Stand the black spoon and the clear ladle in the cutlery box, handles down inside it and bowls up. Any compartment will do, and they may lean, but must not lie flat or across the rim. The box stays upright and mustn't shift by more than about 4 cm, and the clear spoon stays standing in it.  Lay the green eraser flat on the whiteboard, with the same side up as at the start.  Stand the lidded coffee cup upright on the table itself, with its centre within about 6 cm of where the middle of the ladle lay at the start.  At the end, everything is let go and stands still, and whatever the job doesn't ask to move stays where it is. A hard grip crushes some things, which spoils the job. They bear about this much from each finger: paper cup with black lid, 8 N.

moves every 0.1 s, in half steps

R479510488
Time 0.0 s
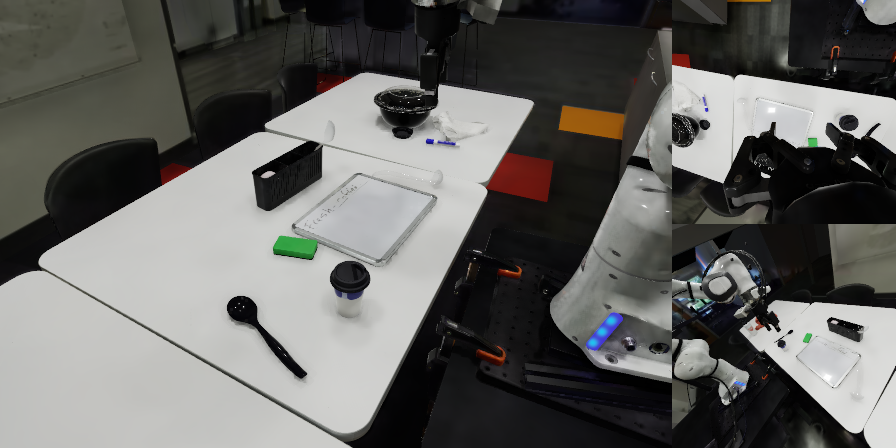C536 R550568444515598514463519409087e618463354

R459522477
R439534463498504499500
R424542456496506499500
R418546456494510498500
R417546459492512497500
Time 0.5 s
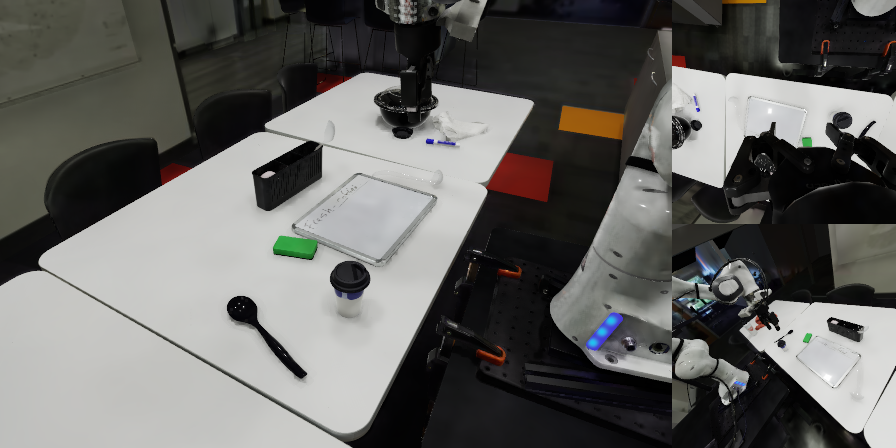C536 R540574437517598512462518409087e612463357

R415544463491514497500
R412542466491514497500
R412544468489516494500
R414544467489516494500
R414546467489516494500
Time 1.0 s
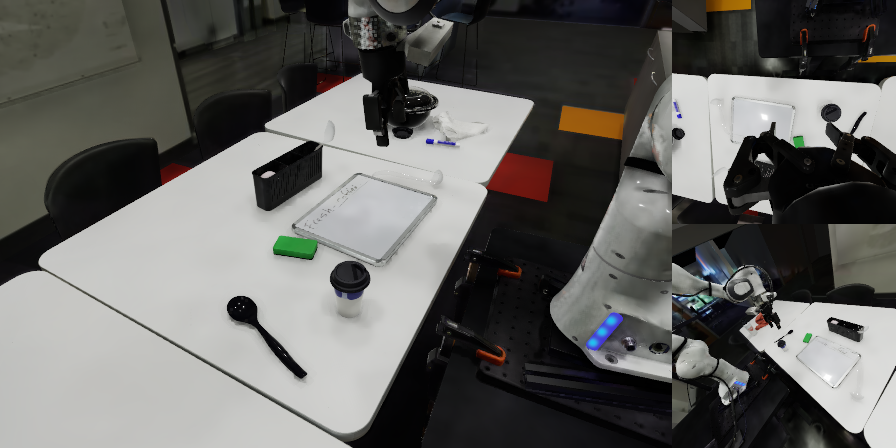C536 R527583429520598505455513412087e600463363

R417546466488516491500
R419548465488516491500
R420548463488518491500
R422548461489518490500
R422548461489518490500
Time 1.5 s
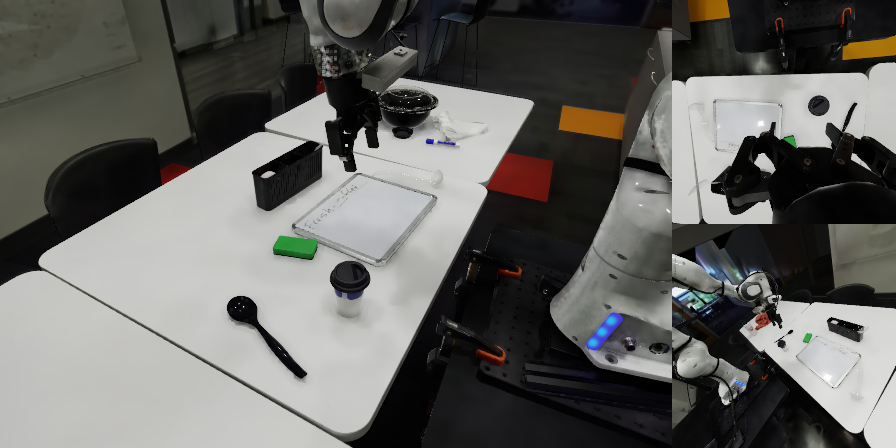C536 R513593421522597497448509415087e586466370

R424548462487516489500
R424550462487516489500
R426552463487516489500
R426554463487518489500
R427556461487518489500
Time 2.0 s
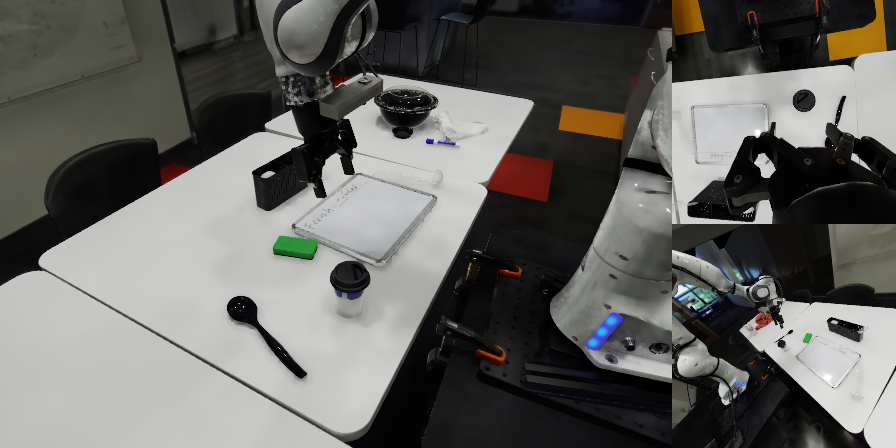C536 R501603414525596488440506420087e572472375

R427556461487516489500
R426558463487516489500
R428560464487516489500
R428562464487516489500
R430564464487516489500
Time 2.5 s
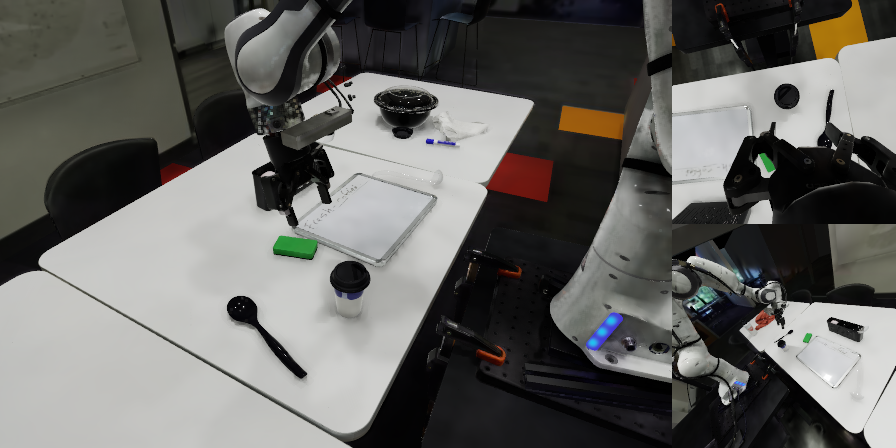C536 R489614407527594479434503425087e559481380

R430564464487516489500
R432566465487516489500
R432568465489516490500
R434570466489518490500
R436570464487516489500
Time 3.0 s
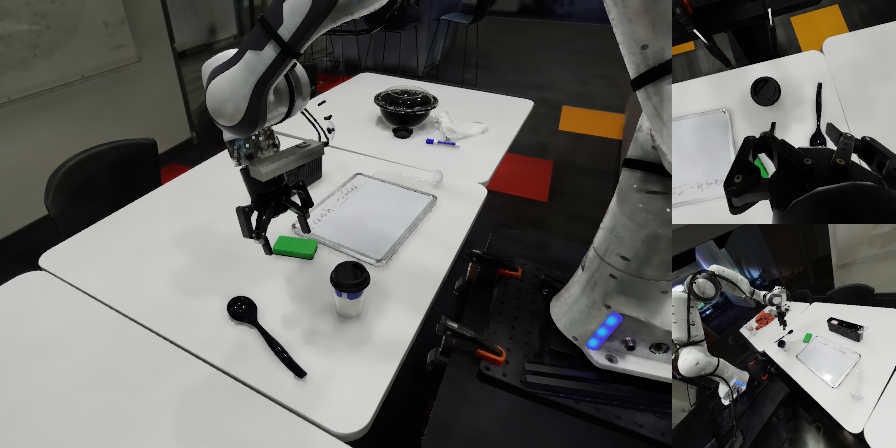C536 R478627400529591471428501431087e548493384

R438572465487516489500
R438574467489516490500
R439576469489514490500
R453554477493510491500
R458550481494508494500
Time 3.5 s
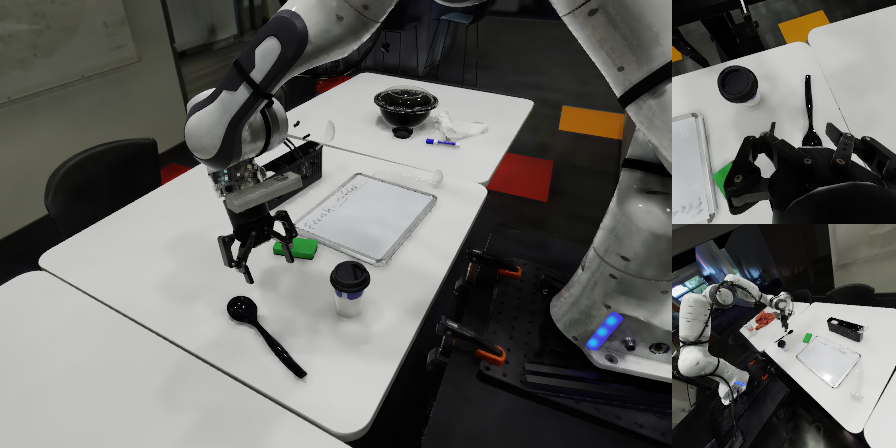C536 R470640395529588464423500436087e539506387

R462544482494506494500
R464538481494506494500
R472530484496506494500
R476528485498504495500
R479524486498504495500
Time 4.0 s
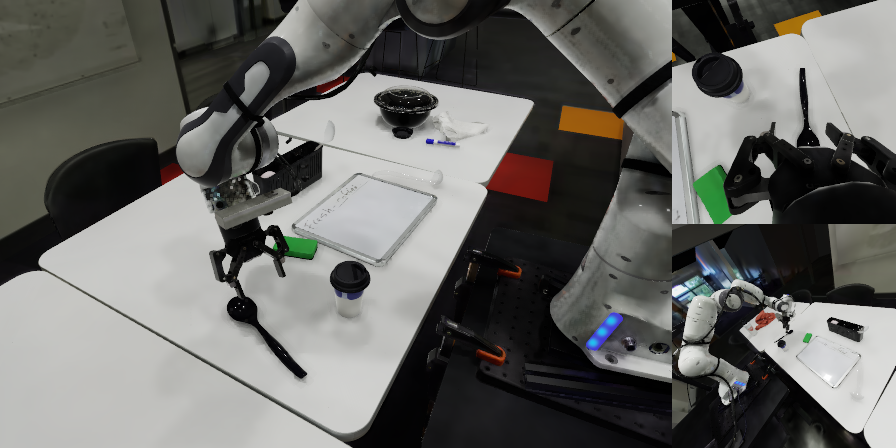C536 R465647393529588462422499438087e535514388

R481520487498504495500
R483518488498504495500
R485518488498502495500
R485518488
R485518488
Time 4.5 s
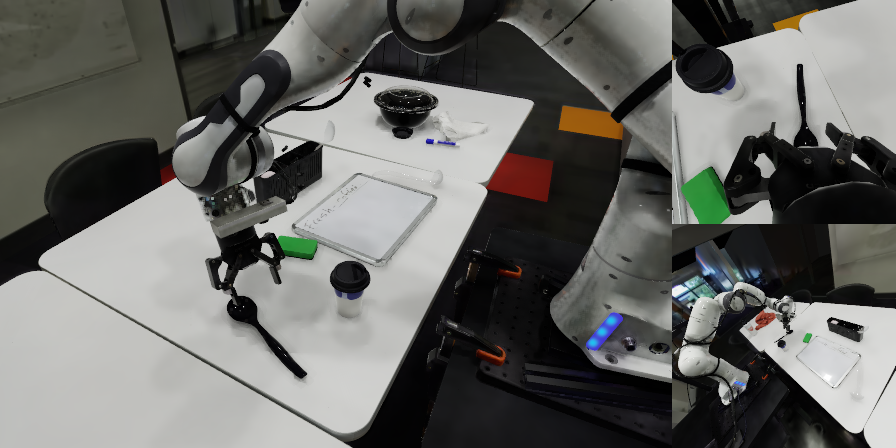C536 R463650392529587461422499438087e534518388

R487514489
R491508490
R495504492
R496500494
R496498494498504495500
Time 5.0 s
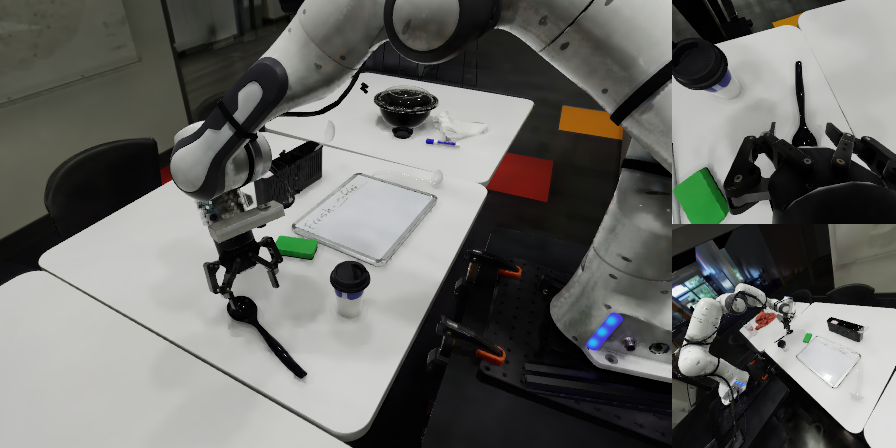C536 R462652392530587461421499438087e533521387

R496498492498504495500
R498500495
R497502497
hold
hold
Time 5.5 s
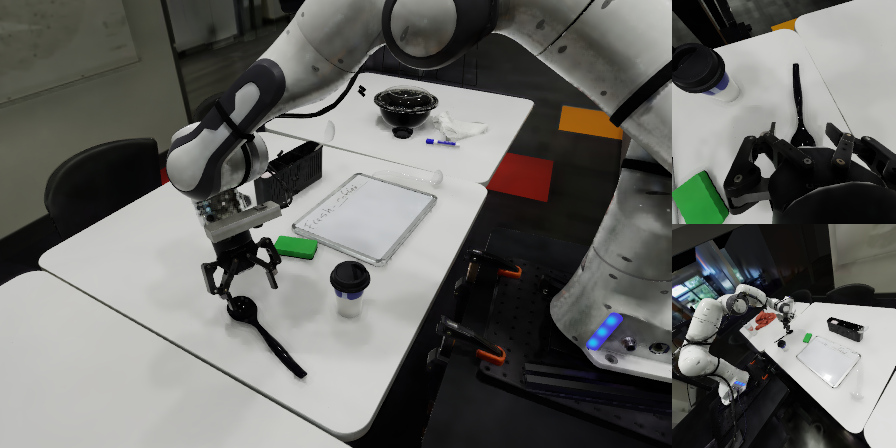C536 R462652391531586460421500439087e533522387

hold
hold
R503498503
R504498501
hold
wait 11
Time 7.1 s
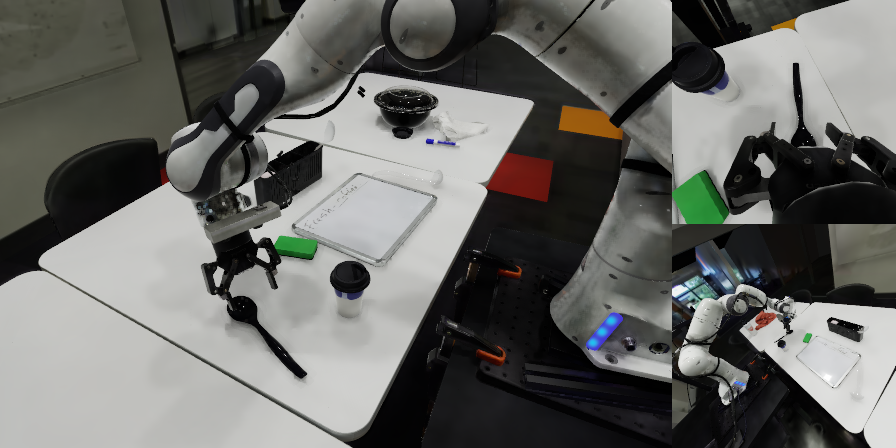C536 R462652391531586460420500439087e532522387

R507510486500496500464
R511522470500494500464
R512534462502490501467
R509540463501490503476
R502536475502492505485
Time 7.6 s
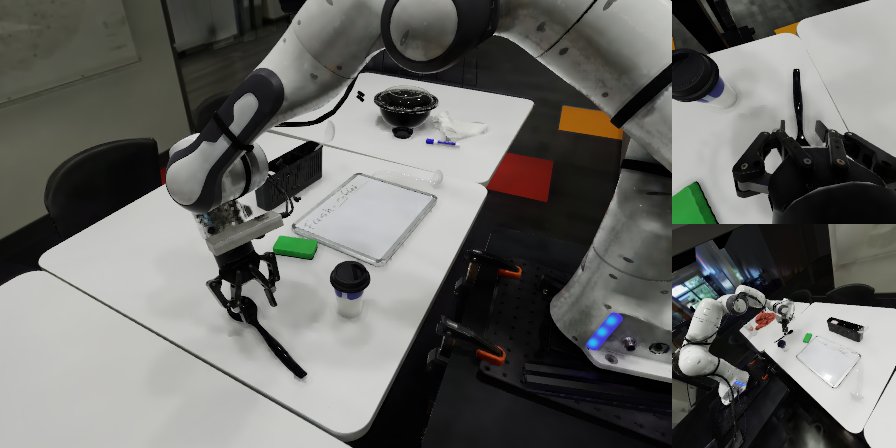C536 R464655385534585460422502437054e532522385

R498538487502494505495
R495538496502496505500
R494540500502496507500
R491536501502496507500
R491536501502496505500
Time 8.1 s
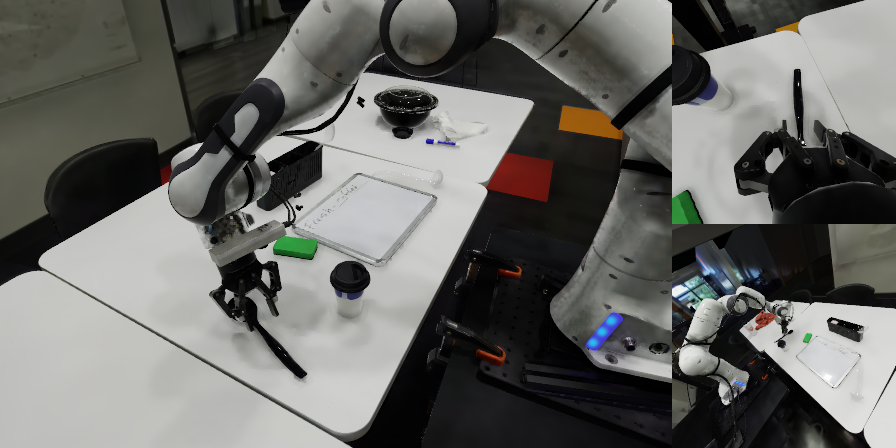C536 R466658383534585461423502436052e531523384

R489536500502498505500
R489536500502498505500
R487536502502498507500
R487536502502498507500
R486532503501498504500
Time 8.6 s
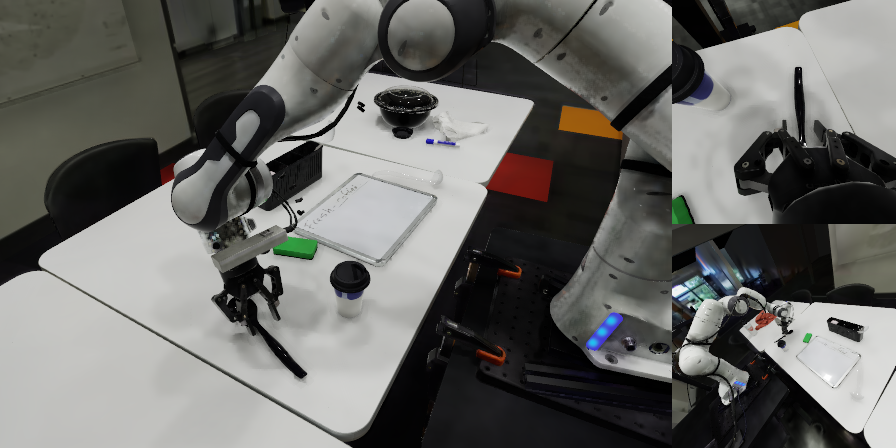C536 R466661383534586461423502436052e531525384

R486528503501496504500
R484524503500496506500
R482522504502496507500
R482520504502498507500
R482520504502498505500
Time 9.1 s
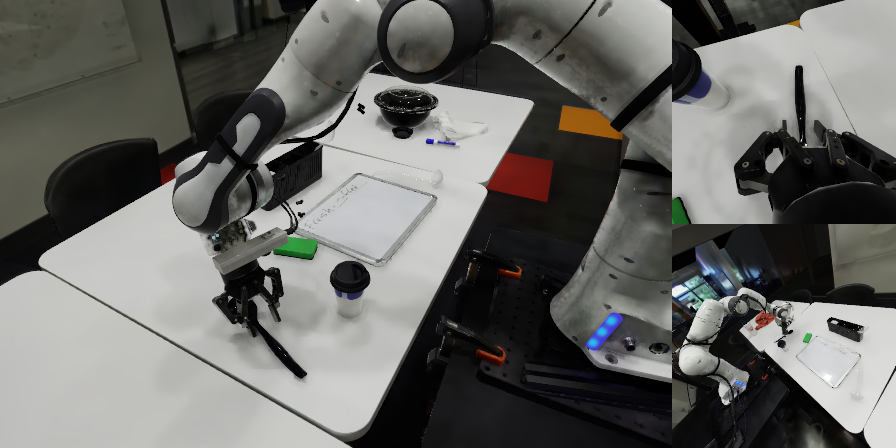C536 R466662383534586461423501436052e530525384

R484518503
R487514502
R490510503
R495504502
hold
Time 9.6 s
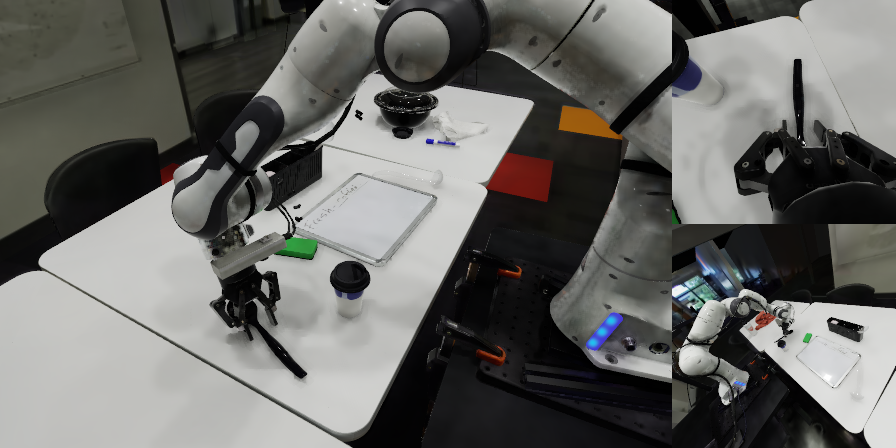C536 R464664383533587462424500435052e530528384

hold
R502496501
R504498501
R504498499
R504498499
R504498499
R504498499
R504498499
R504498499
R504498499
R504498499
R504498499
R503498499
R503498497
R503498497
R503496499
hold
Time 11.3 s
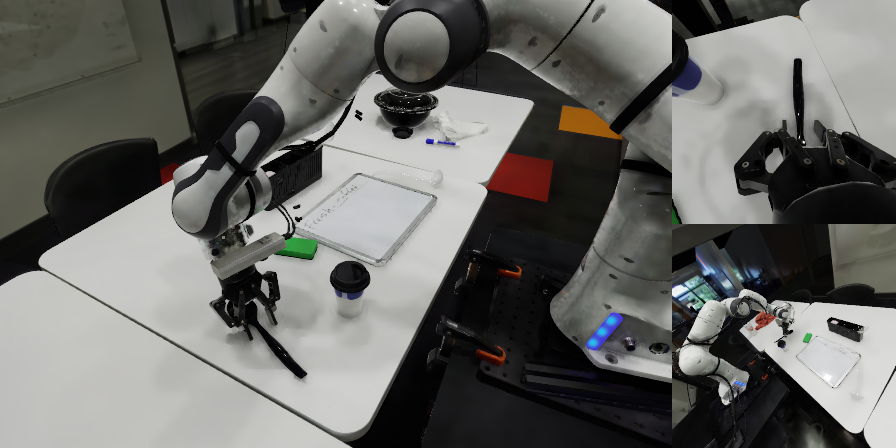C536 R464664383533587462424501435052e530528384

hold
hold
R500496500500500500460
R500496500500500500460
R500496500500500500460
R500496500500500500460
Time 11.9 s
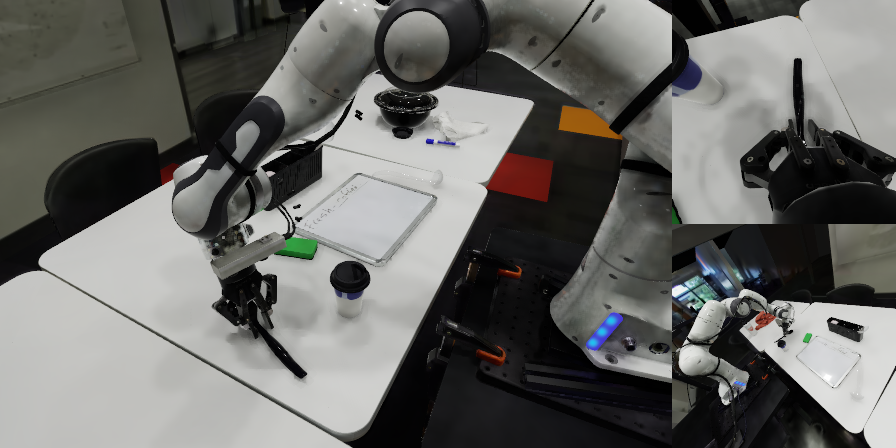C536 R464664383533587462424501435027e530528385

R502496501500500500468
R503498499500500500477
R503498499498500499486
R503500499498500499487
R500500500500500500487
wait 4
R500482500
R500466500
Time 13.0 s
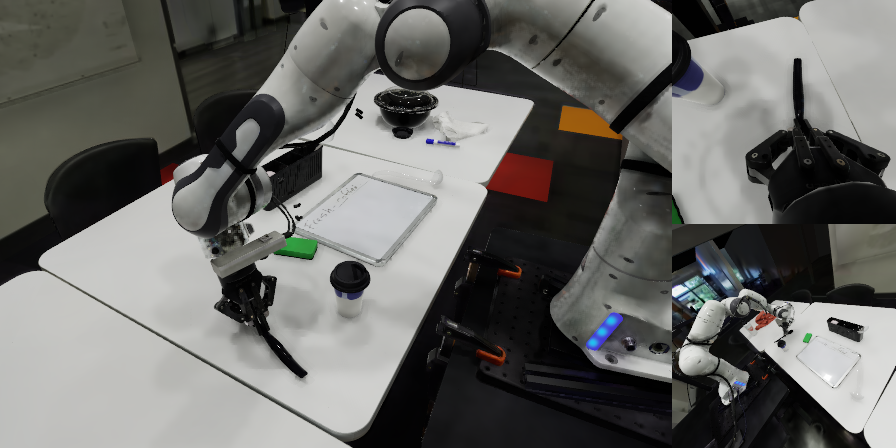C536 R464663383533587462424500436013e530526385

R500440500
R503420499
R504410508502500501490
R507408517503500503490
R509422539506500506490
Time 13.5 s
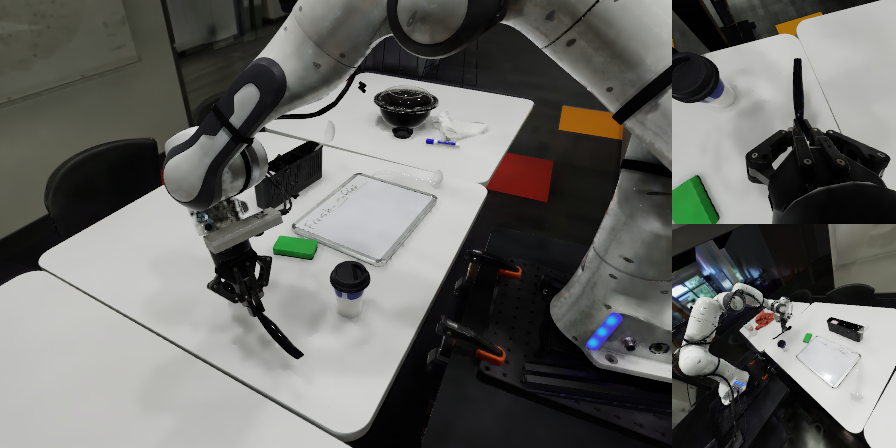C536 R463649385531587463424500435013e533517384

R513434560508500507490
R515448576512500509490
R512458585515500512490
R509464588517498517490
R504466589520498520490
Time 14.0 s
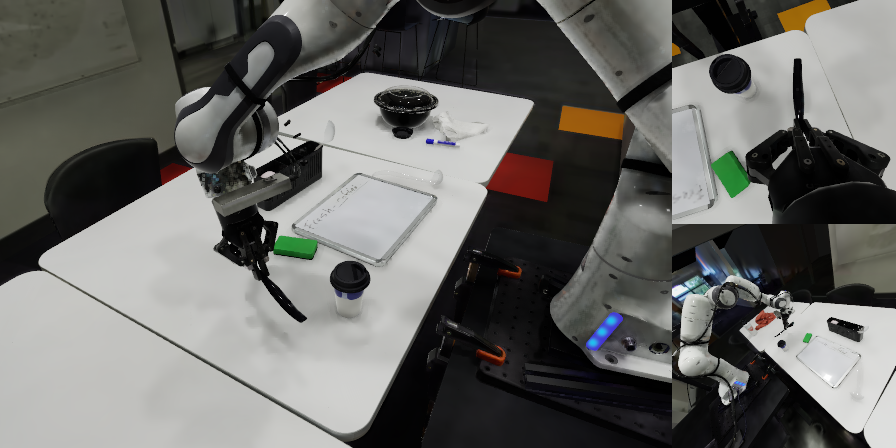C536 R465639399526591469423501437013e538507386

R502468588520496522490
R502466588522496523490
R502466588522496523490
R502466588522496521490
R502464590522496521490
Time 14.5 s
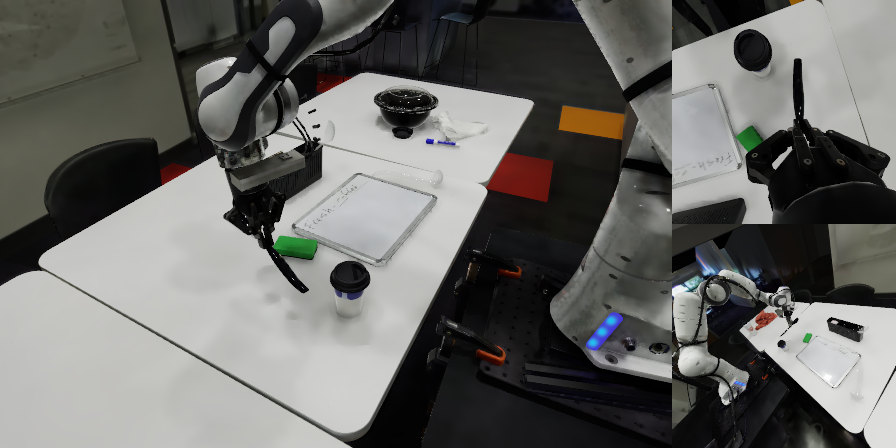C536 R466632415516597481422501437013e544499386

R500466589522496521490
R499466591522494523490
R499466591520494522490
R499466591520494520490
R498466593522496521490
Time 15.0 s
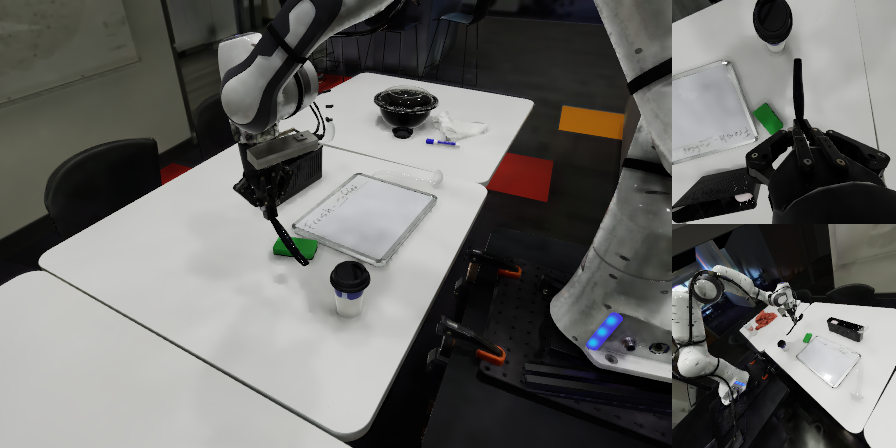C536 R466626432505600493422500437013e548494387

R497466592522496521490
R497466592522494521490
R497464592522494521490
R498464595522494521490
R498464595522494521490
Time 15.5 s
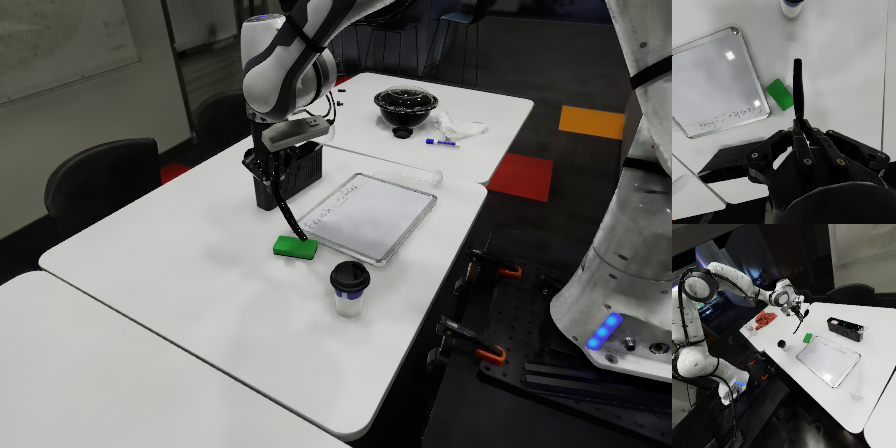C536 R467620448494600506422499438013e552491389

R498464595523494519490
R498466595525494520490
R496466594525494520490
R496466594523494519490
R496466594523494519490
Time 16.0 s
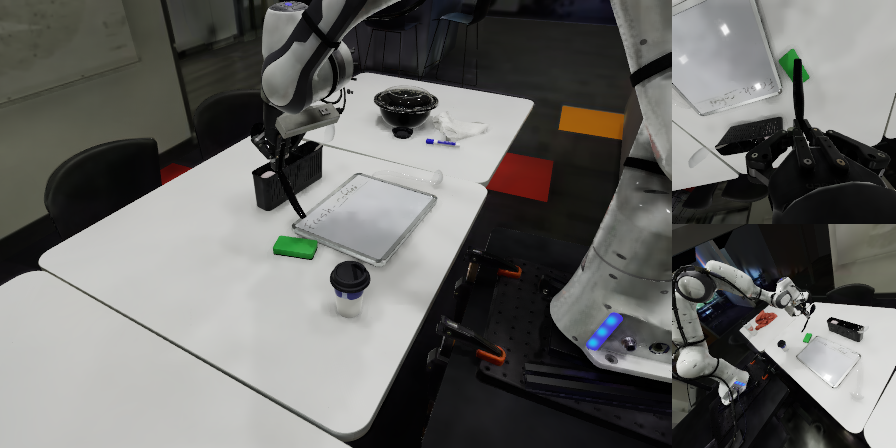C536 R467614465483597519422498438013e555489391

R496466599523494519490
R496468599525496520490
R496470599526496518490
R494472600526494518490
R491476601526494518490
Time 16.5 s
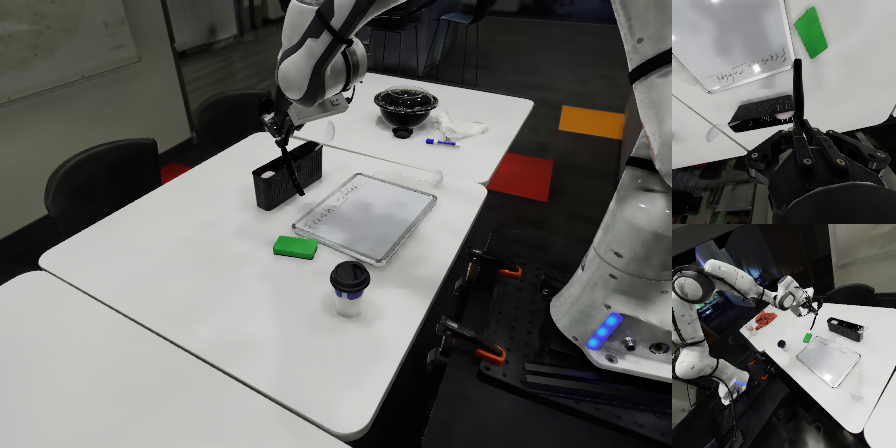C536 R469607482472591531422497438013e557490395

R491480603526494518490
R487484606526494518490
R482484608526494518490
R479484611525496520490
R476486613525496520490
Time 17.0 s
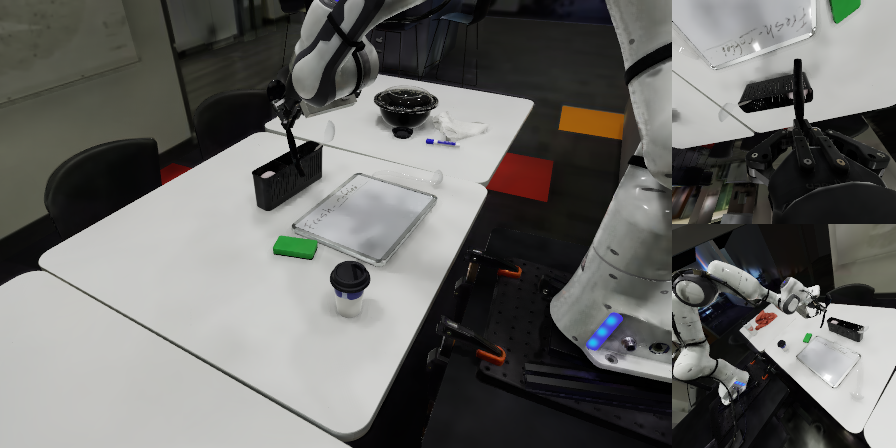C536 R471602498463583542422497438013e560493401

R478488615526496518490
R477490617524496517490
R476490619522494514490
R476492619521494514490
R477496594517496511490
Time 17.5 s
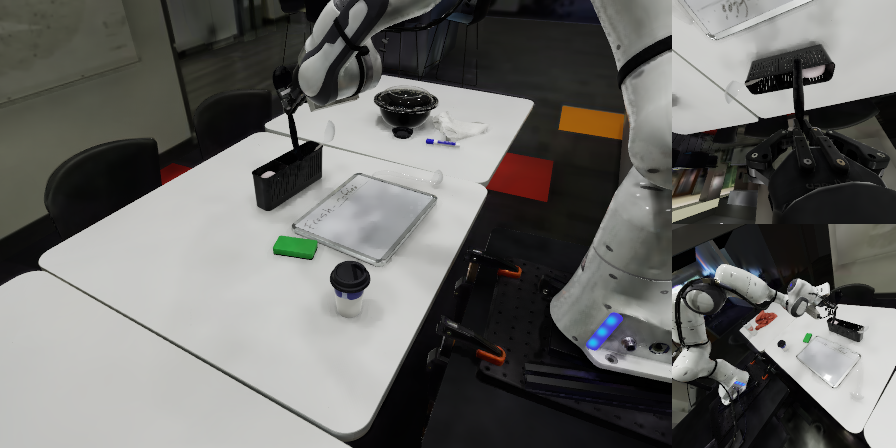C536 R471599515457576549422496437013e562499409

R479498588514496507490
R478500579512496507490
R477500577512496507490
R481502565511496504490
R483506560509496503490
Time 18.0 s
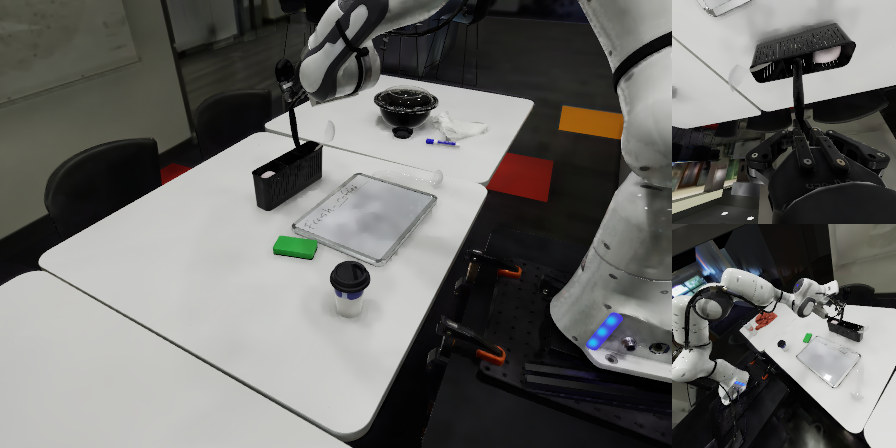C536 R471598525454572552422496437013e563505415

R483506553508496501490
R484508550506496500490
R485508548504496499490
R486508544504496499490
R489508543504496499490
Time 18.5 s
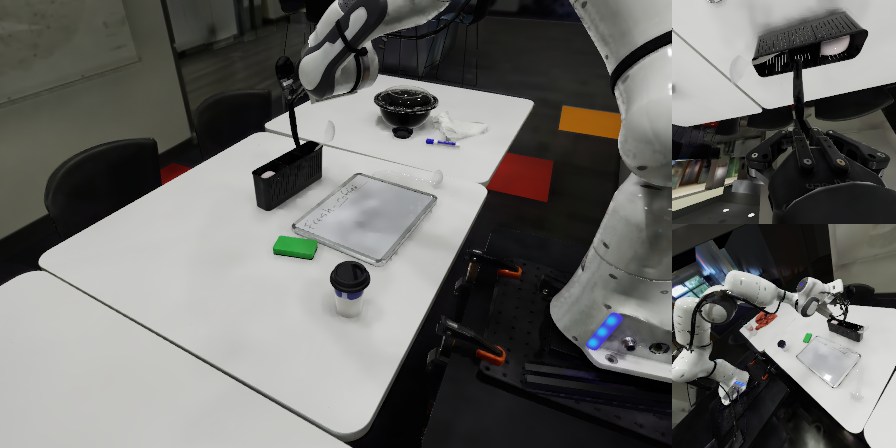C536 R470598529454571553422496437013e563508417

R489510543505496498490
R488510538505496498490
R488510532505496498490
R489512526504496499490
R490512522503496499490
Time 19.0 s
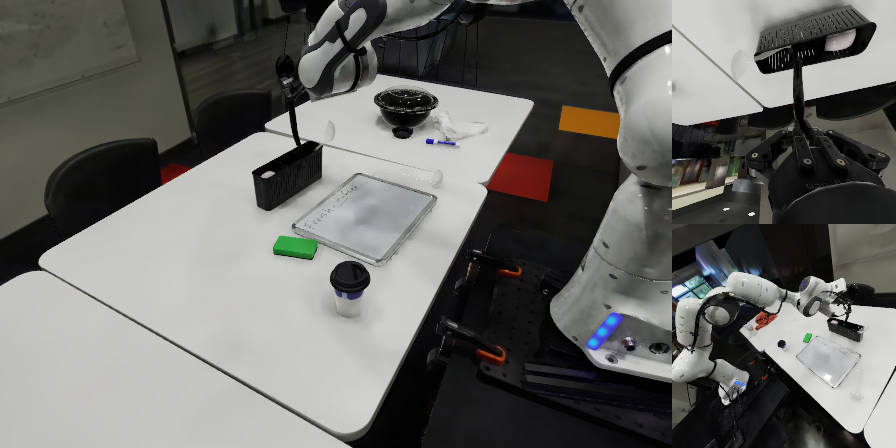C536 R470597532454571553422496437013e563510418

R491512520503496499490
R491510520503496497490
R491506520
R492500516
R494496511
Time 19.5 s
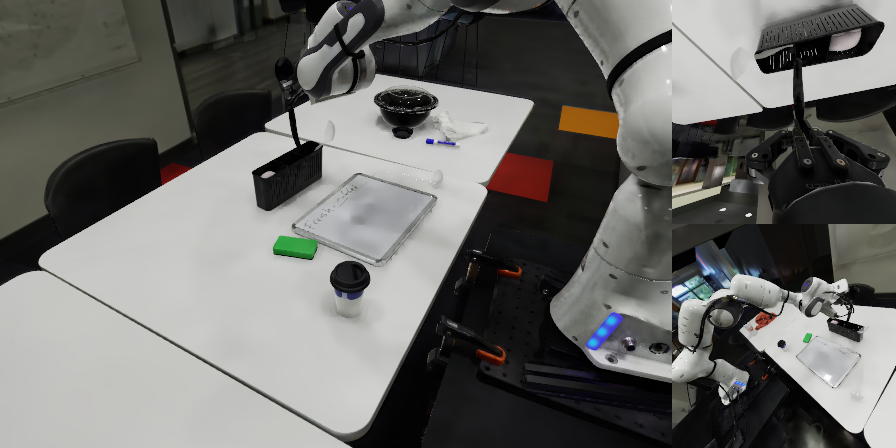C536 R469599535453571553423497436013e563513420

R496494505
R499494502
R501496498
R501498496
R501500496
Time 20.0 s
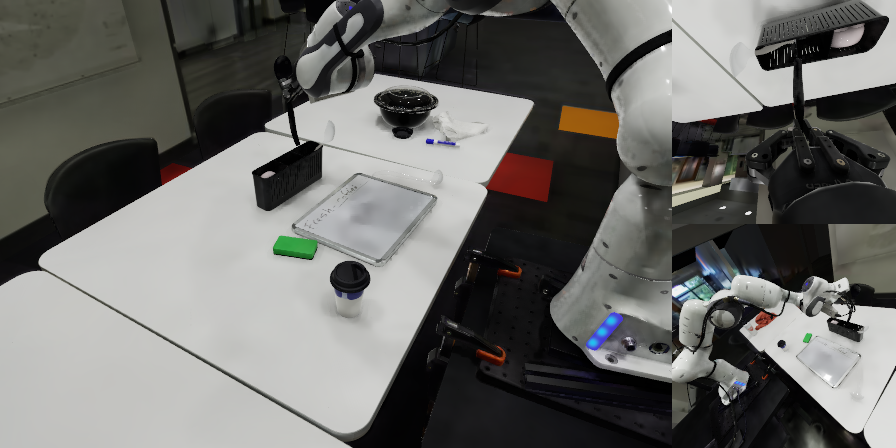C536 R468599535453570553423498436013e563514420

R502500494
R501500496
R501500496
R501500496
R501500496
R501500496
R501500496
R501500496
R501500496
R503500497
R503500497
R503500497
R503498499
R503498499
R503496499
R503498499
R485508488
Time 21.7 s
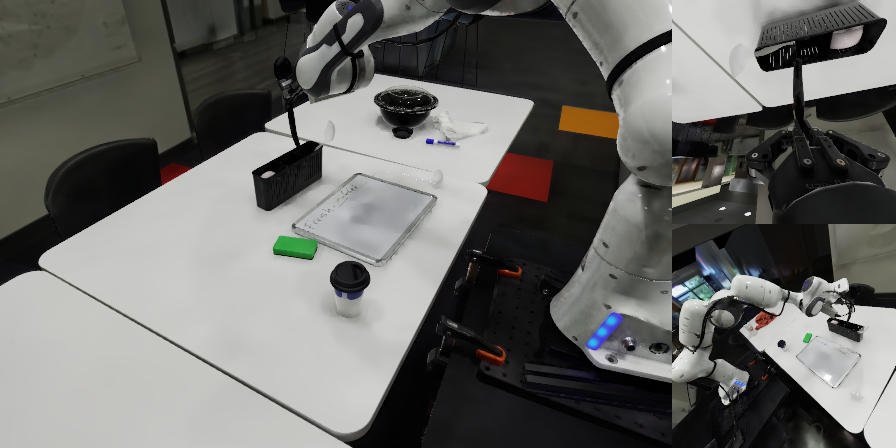C536 R468599535453571553424498436013e562514420

R468520478
R467546480
R472570488
R485590501
R493600514502502505490
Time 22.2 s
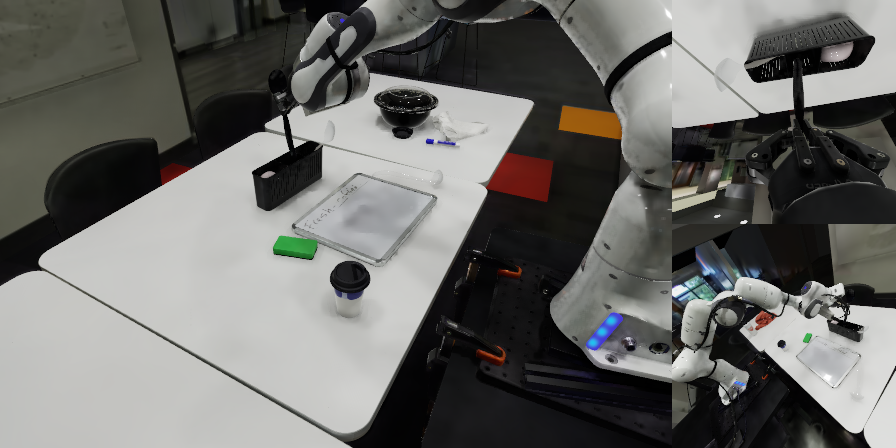C536 R466608529455573551424499435013e559517419

R493596519505502508490
R488584521507502509490
R487558523507502509490
R487546523507502509490
R487536523507502509490
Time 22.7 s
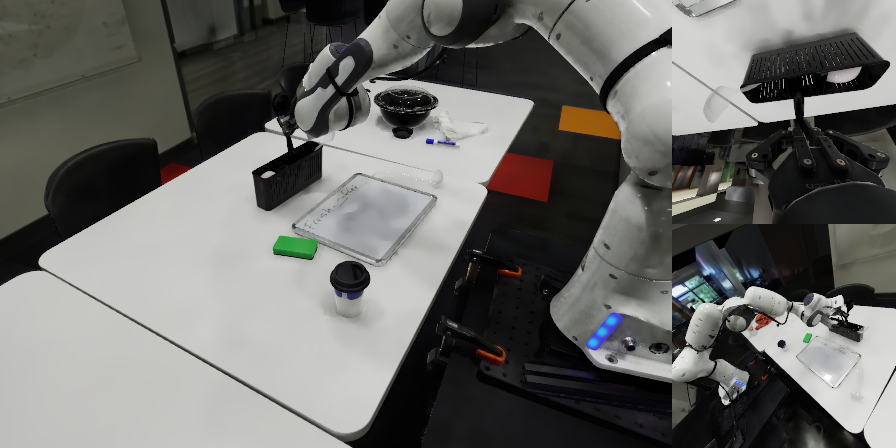C536 R467622529455573551424498435013e558525420

R488532521507502509490
R489530519506502506490
R489528517506502506490
R489524517506502506490
R489522517505502508490
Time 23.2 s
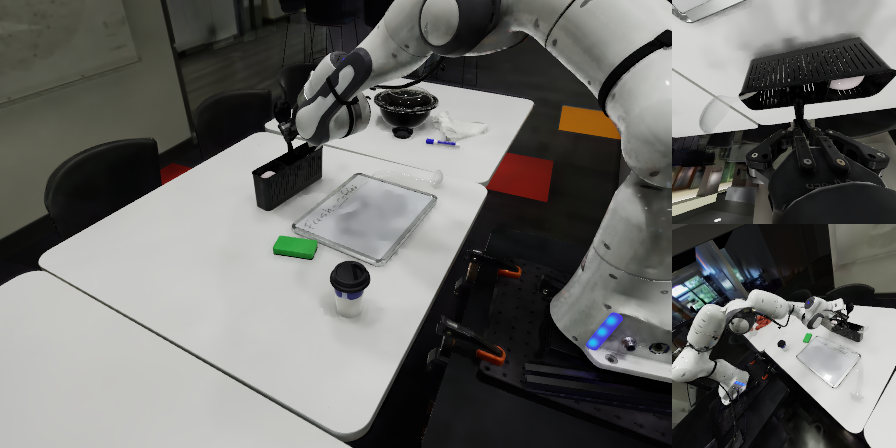C536 R467626528455573551424498435013e557528421

R490524516505502508490
R490526516506502506490
R490522516506502506490
R489516517506502506523
R488512517506502506523
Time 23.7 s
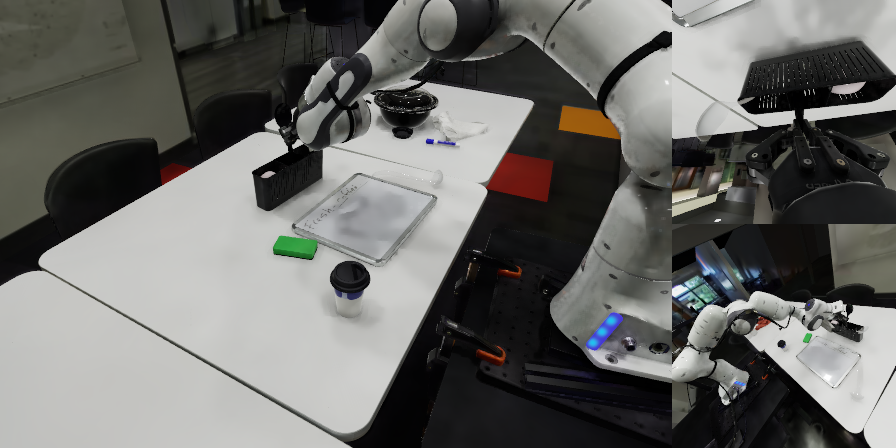C536 R467629528455573551424498435013e557530421

R488508517506502506523
R488508517505502508515
R488508517505502508506
R488506515506500506500
R489502513504500506500
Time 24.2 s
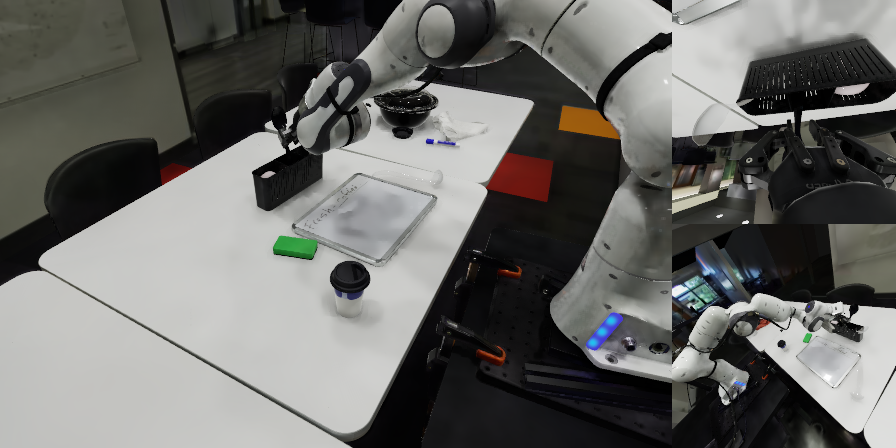C536 R467630529454572553423498436036e557532422

R490498509
R494494506
R497492503
R502494501
R504498499
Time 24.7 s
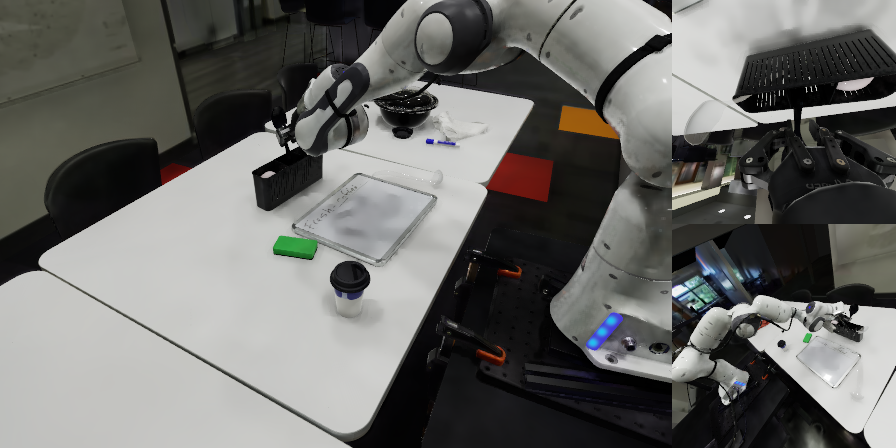C536 R465630531453570554423497436036e557535422

R505500498
R505502498
R504502495
R502502494
R502502494
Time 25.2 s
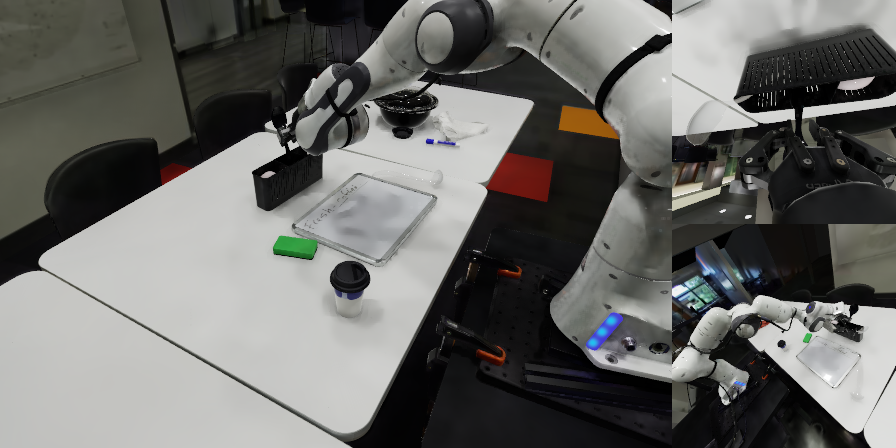C536 R466630531453570554423497436036e557535422

R502502494
R504502495
R504502495
R503500497
hold
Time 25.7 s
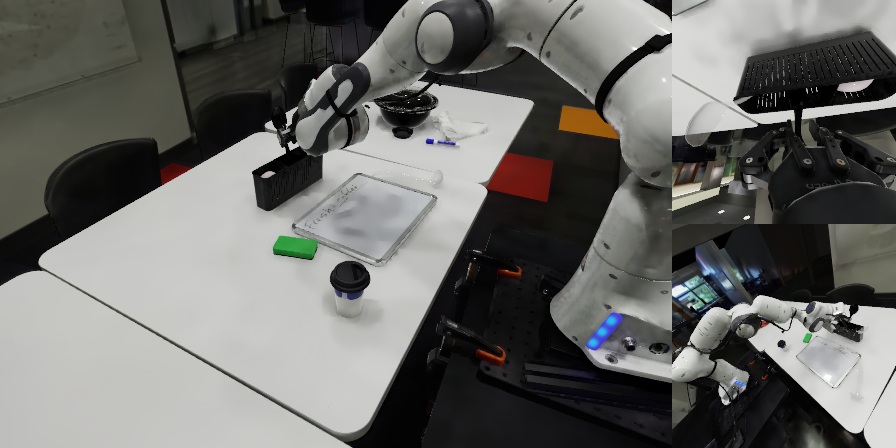C536 R466630530453570553424498435036e557535422

hold
hold
hold
hold
hold
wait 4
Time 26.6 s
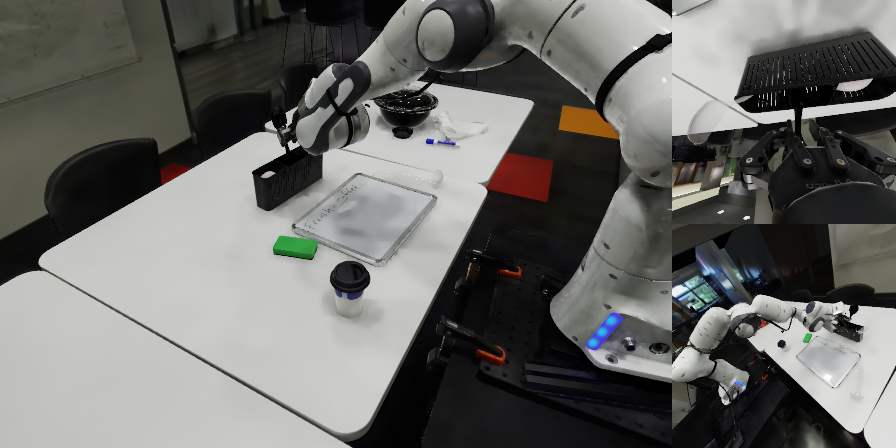C536 R466630530453570553424498435036e557533422

hold
R512490490
R525476479
R546464472500502500500
R565456466499504502500
R584462467494512506540
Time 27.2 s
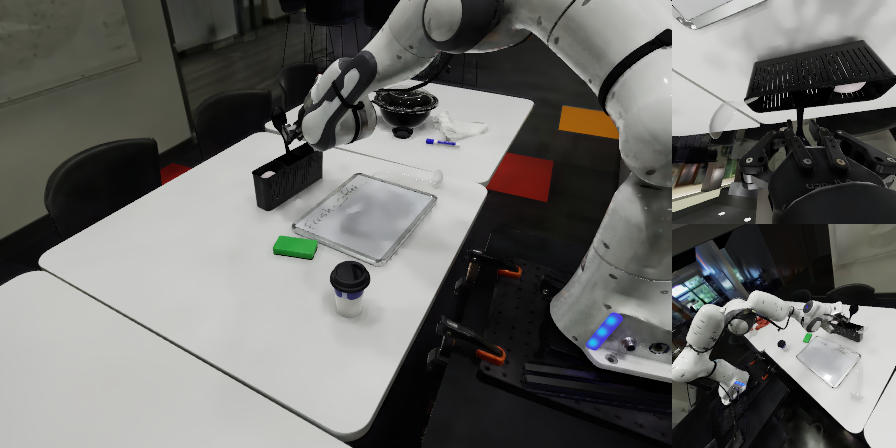C536 R472626528454571553423497436037e559526422

R596472469488520509540
R596482475483530513540
R592490480477540517540
R579496486474546520532
R572500490473548522524
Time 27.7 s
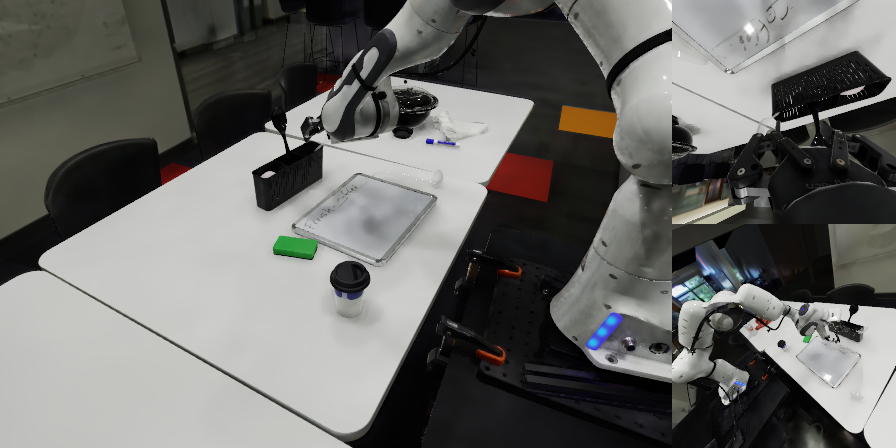C536 R489625525459576551413485453076e566514422

R565504496473550522515
R564506500471550521507
R563510503470550519500
R564512506470550519500
R562512510470552519500
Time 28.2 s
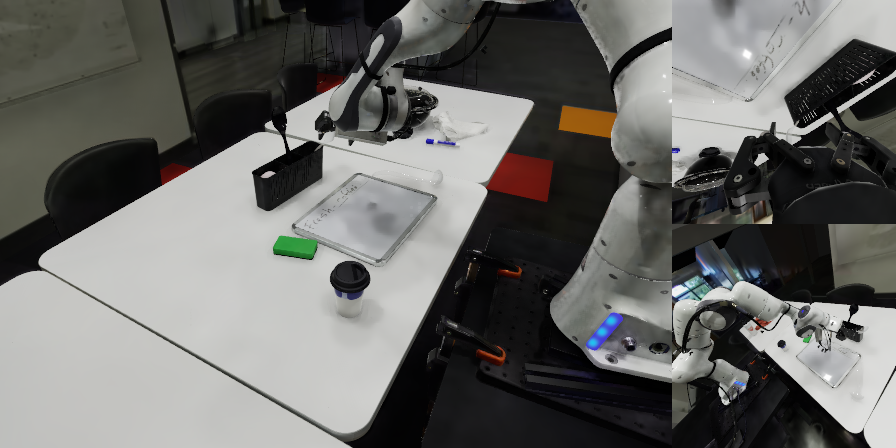C536 R501628524465580548406469483087e569510422

R564514510470552519500
R564516512470552519500
R563516514470552519500
R562518516470552519500
R562518518472552520500
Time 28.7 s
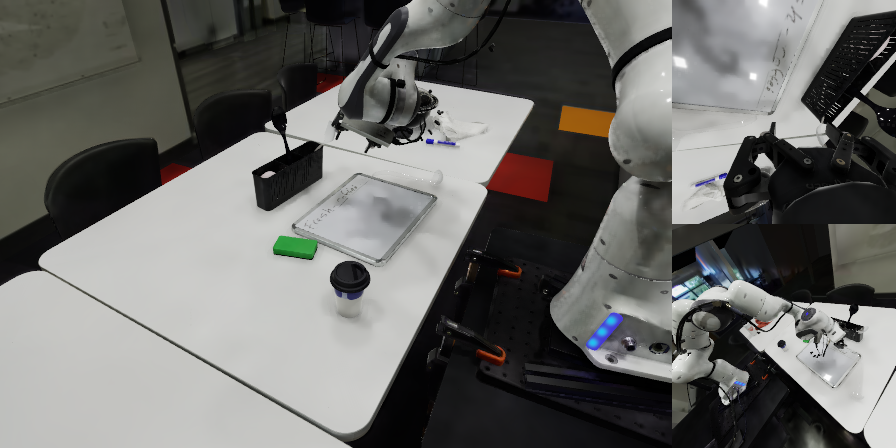C536 R513632525470586542410460518087e572508422

R560518517472552520500
R559518519472550520500
R556518520472550520500
R555516524472552520500
R554516526472552520500
